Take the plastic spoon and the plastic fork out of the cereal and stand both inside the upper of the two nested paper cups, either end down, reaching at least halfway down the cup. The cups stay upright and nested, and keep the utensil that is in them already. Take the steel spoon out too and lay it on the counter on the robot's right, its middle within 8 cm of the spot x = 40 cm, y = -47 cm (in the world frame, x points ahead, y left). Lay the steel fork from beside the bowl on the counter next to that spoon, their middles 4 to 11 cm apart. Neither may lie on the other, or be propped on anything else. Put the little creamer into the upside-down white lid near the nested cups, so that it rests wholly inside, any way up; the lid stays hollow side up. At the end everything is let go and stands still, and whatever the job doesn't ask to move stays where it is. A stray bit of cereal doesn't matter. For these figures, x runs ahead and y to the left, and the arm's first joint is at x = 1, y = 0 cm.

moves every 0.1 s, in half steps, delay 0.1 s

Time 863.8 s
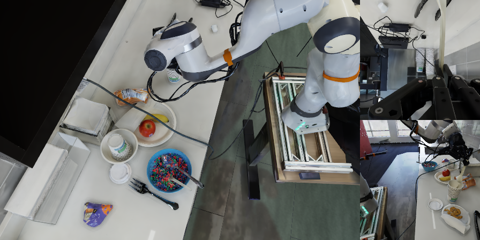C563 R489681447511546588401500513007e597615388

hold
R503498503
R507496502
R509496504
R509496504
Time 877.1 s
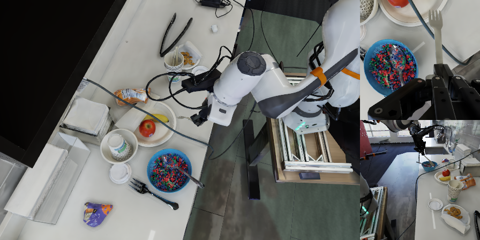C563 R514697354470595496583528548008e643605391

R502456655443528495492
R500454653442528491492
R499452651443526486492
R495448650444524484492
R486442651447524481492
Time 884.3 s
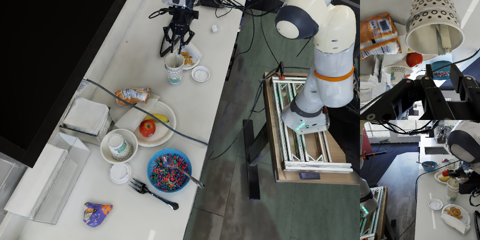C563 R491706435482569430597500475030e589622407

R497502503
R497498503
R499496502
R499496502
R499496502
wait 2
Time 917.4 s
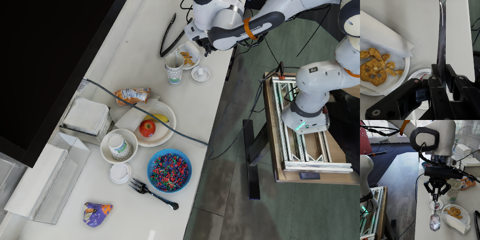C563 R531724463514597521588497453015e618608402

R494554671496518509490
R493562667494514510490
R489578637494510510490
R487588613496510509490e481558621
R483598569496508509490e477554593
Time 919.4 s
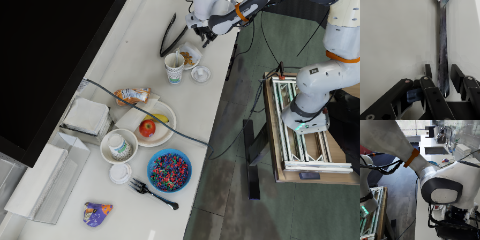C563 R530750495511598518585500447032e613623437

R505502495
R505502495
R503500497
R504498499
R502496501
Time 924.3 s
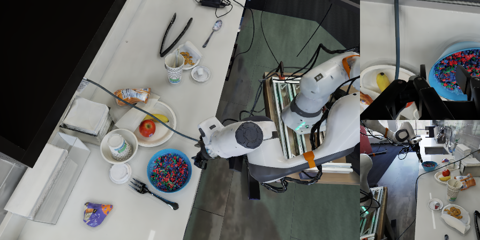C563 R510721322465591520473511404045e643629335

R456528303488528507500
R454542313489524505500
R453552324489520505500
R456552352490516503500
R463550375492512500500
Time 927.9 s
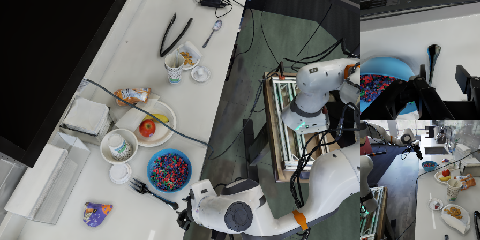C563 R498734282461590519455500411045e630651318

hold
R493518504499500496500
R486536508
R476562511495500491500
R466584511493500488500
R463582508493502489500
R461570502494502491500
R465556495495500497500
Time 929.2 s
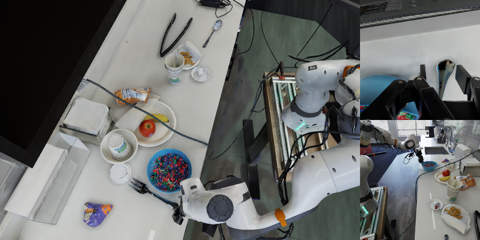C563 R494749287467593517455500411045e623654318

R478520489
R480518489
R480518489498500499460
R480518489498500499460
R481516493500500500460
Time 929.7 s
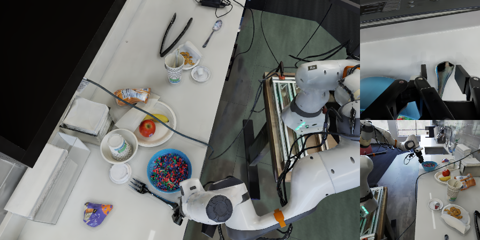C563 R493750286467593516455500411033e622656318

R487512497500500500467
R495506497500500500476
R502506501501502498486
R507494502501502498495
R506480500
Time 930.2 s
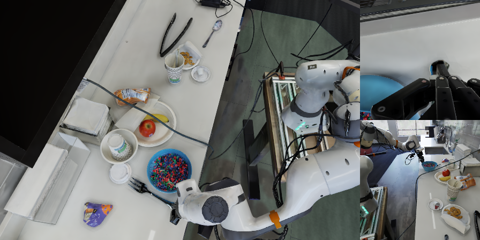C563 R491751285466593516455499410000e620657317

R508452498
R505424497
R505394497
R508376500
R515380502
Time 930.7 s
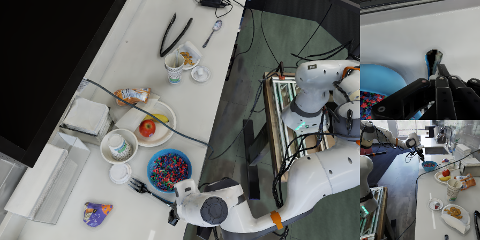C563 R489741283465592516455499410000e620656318

R522392504
R522420506
R522444511
R520462511
R520472513
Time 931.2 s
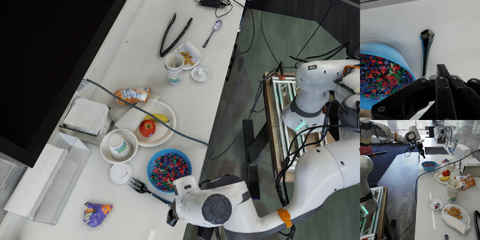C563 R489730282466593515456498410000e621651320

R520476511
R520476511
R520476511
R518474512
R517478510
R515484508
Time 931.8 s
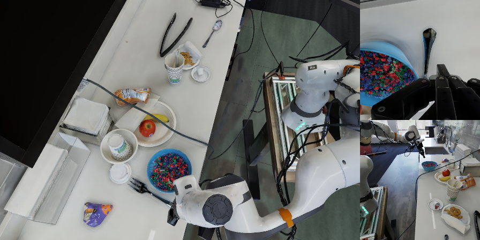C563 R490728283466593517456500410000e621650320

R512492507
R508500506
R503504503
R501504502
R496504499
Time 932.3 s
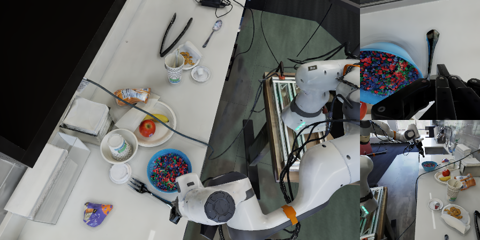C563 R492727284468593517455500411000e622648321

R495502497
R495500497
R495500497
R495500497
R495500497
R495500497
R495500497
R495500497
R495500497
R495500497
R495500497
R496502499
R496502499
R499518498502500501540
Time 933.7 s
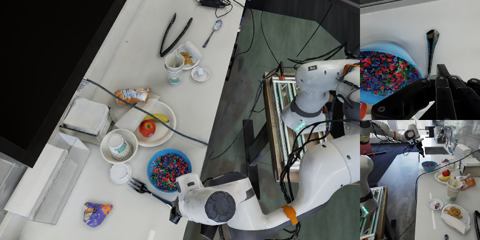C563 R492727284467593516455500411000e623649321

R503534497503500503540
R505560497504502507538
R509582495505502509529
R505588503504502507520
R500586508502502506511
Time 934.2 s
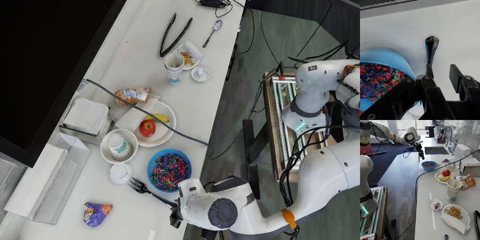C563 R493736282464591519455501411038e623653319

R491572513
R483562515
R483548513
R482540511
R484534509495502497500
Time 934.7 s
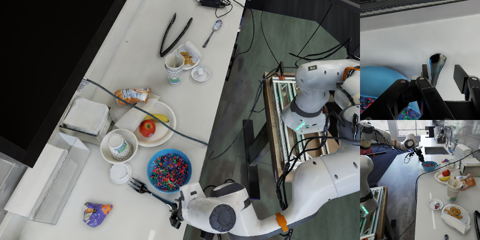C563 R491747285462590521454501411040e623659316

R486532504495500497500
R489528499495500497500
R492526494495500497500
R494518493
R494512493495500497500
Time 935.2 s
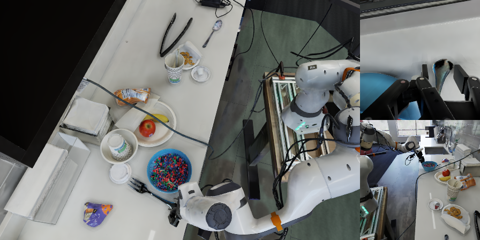C563 R490751286462590522454502411040e621661316

R494510493493500498500
R495510495493500498500
R495508495
R495508497
R495508497
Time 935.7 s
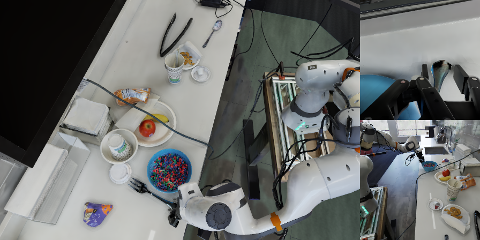C563 R490751285462590520453500412040e621661316

R498508499
R499508498
R502508499
R504508499
R504508501
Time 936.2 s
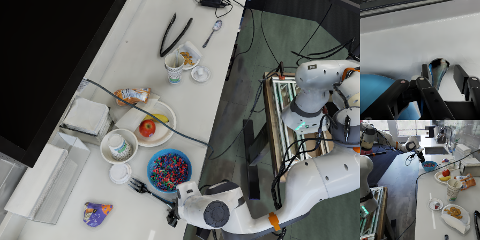C563 R489751285462591519453499412040e620661316

R504508501
R500510500
R496510501
R494512502
R494512502
R497512503
R499512504
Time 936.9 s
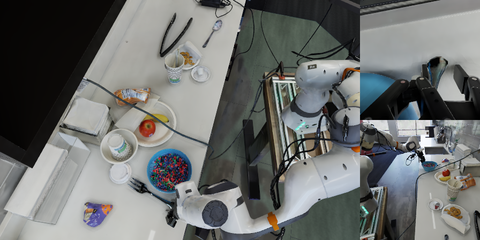C563 R488751285462591518454499411040e619661316

R501512504502500499460
R503512503502500499460
R503514503502500499462
R505514503503500497472
R505510503503500497474
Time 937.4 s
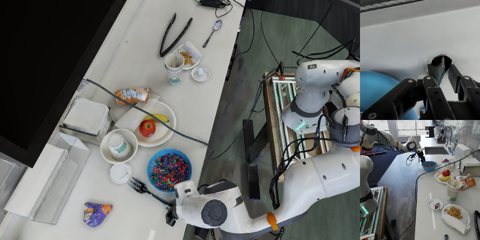C563 R487751285462591518454498411026e619661316

R505510503503500497474
R505510503503500497474
R505510503
R505510503
R505510503
R505510503
R505510503
R505510503
R505510503
R505510503
R505498503
R505486503
R506468500
R506448498
R505412497
R503380497
R506364500
R514360505
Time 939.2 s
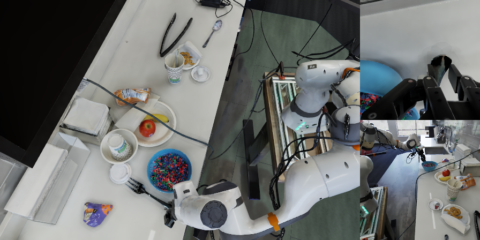C563 R485742283461590518454498411026e619659317

R520388507
R522416511
R522444513
R520462513
R518468514506500498490
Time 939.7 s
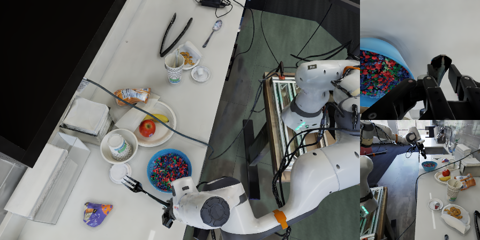C563 R485731282462591517454498411026e619654319

R518468514
R518468514
R518468514
R518472514
R515480510
R511490510
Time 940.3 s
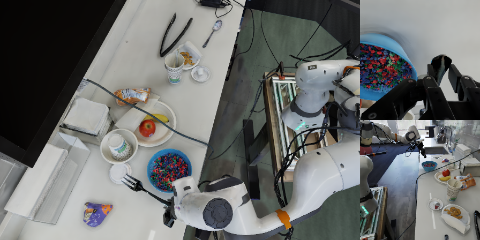C563 R487727283462591519455500411026e620653319

R506498507
R501502504
R498504501
R497504497
R497502497
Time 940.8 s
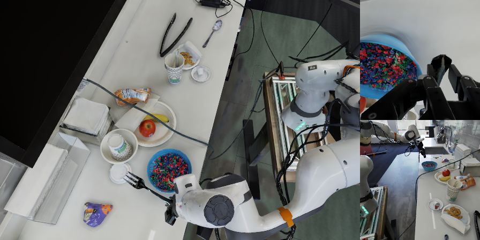C563 R488727284463591519454500411026e622651320

R497502495
R497502497
R497502497
R497502497
R497502497
R497502497
R497502497
R495500497
R495500497
R495500497
R495500497
R503490510500502500490
R511480520498504501490
R529462546498510501490
R548446572498514499490
R574436607495522495490
R593432632492526492490
R604442656489532489490
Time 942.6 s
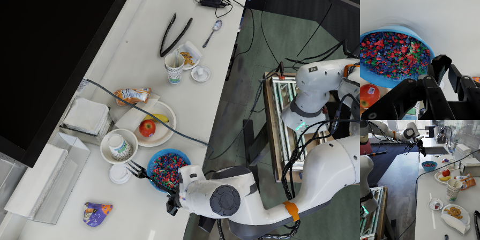C563 R492717296462590523447499415026e629646322

R607456668488534485490
R605474675488538485490
R599484676488540485490
R592494674488542487490
R585498672488544487490
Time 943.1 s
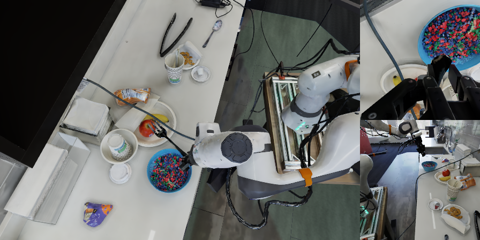C563 R505709328472592526429498430026e641636328

R580502669489546489490
R576504668491548490490
R572506669492550492490
R568508668494550491490e510480520
R566510669496550493490e498484515
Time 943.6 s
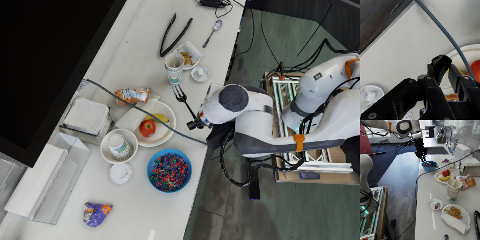C563 R517709364486594529410500457026e645631332

R561512668497552495490
R558516669498552494490
R552518672501554496490
R548520673503554495490
R546522674503552497490
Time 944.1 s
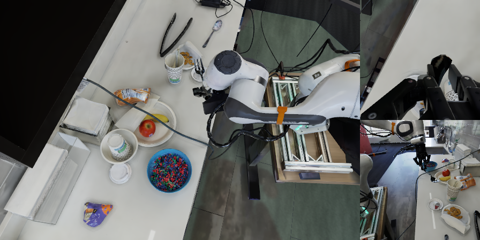C563 R526713393497595533401502485026e639630333

R542524673506550498490
R538526672506550500490
R533532671509548502490
R531538670509546502490
R529542670511542501490e387484551
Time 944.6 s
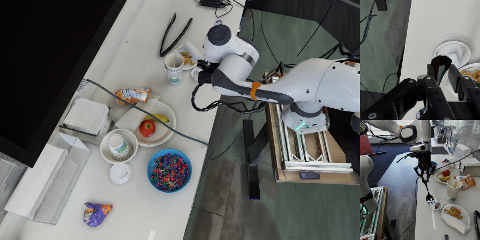C563 R534718430510592537402504519026e620630336

R526544669509540502490
R526546667507538502490
R524548666505536503490
R519552663505532503490
R514556660505528505490
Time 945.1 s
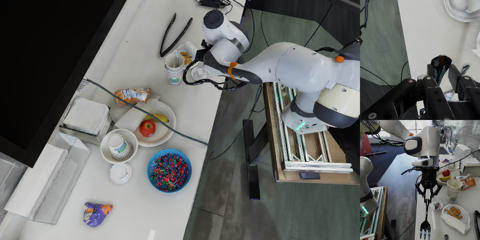C563 R541727459519590540408503539026e601631345

R508566632503522505490
R506574606502516506490
R498582561499510504490
R491586529497506505490
R486572508498504507490
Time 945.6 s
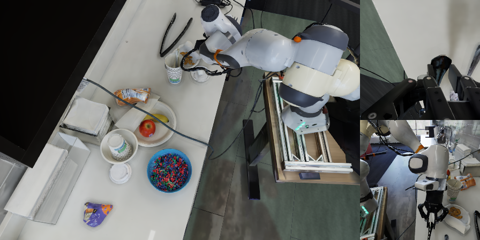C563 R545741479524588541412502547026e585633359

R485558500498502507490
R490536501498502507490
R493524504500504506490
R496512507500504506490
R496506509500504506490
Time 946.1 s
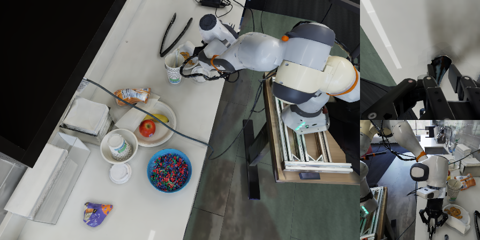C563 R543749478523589540412502547026e581634362

R498502509499504504516
R498502509499504504516
R498502509499504504516
R500500508499504504510
R500502508
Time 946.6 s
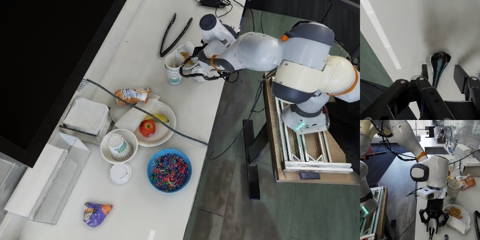C563 R543749478522589540412501547042e581635362

R499502504
hold
hold
hold
hold
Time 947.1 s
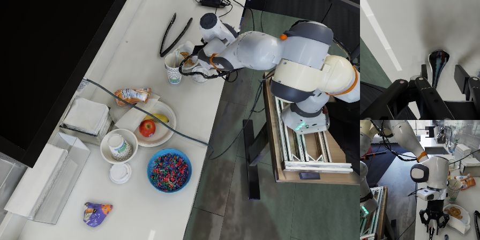C563 R543749479522589539413500548042e581634362

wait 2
R498482492
R494464487
R493424481
R493390473
R499378471
R501380471
R508412475497500495500
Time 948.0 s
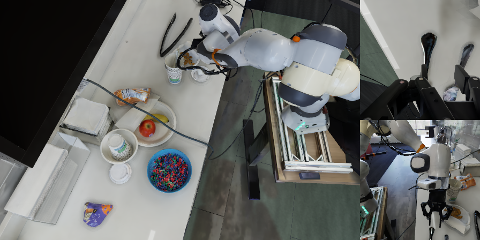C563 R539732477520589541412497548042e586632358

R511442480497500495500
R514470484497500495500
R515484488496500493500
R515490488496500493500
R513490488496500493500
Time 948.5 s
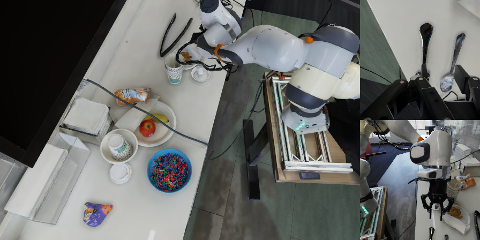C563 R539726476519589541412497548042e590630355

R514490490497500495500
R512490491497500495500
R510490489
R504494491
R500498494
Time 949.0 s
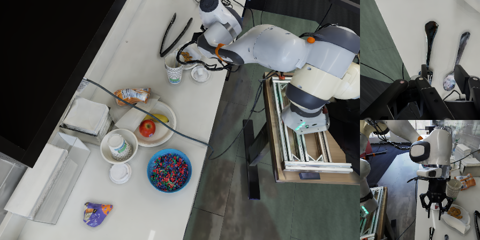C563 R541725475522589540412500548042e591630355

hold
hold
hold
hold
hold
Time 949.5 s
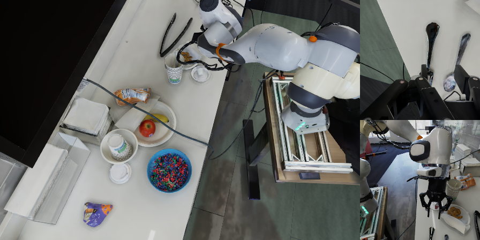C563 R541725475522589540412500548042e591629355

hold
hold
hold
hold
hold
